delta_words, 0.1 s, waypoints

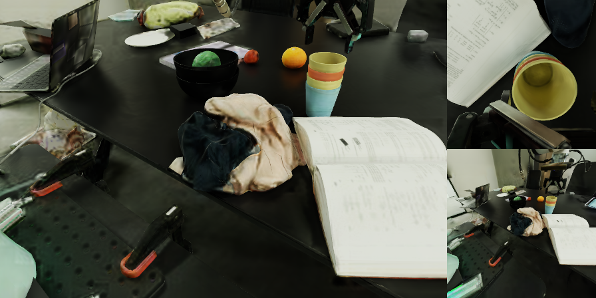R 214 213 650, 0 100 -1, -71 0 70, 84. Camera 375, -1 59 81, 100 3 0

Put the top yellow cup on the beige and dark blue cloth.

R right 1 down 3 near 3 tipaway 1
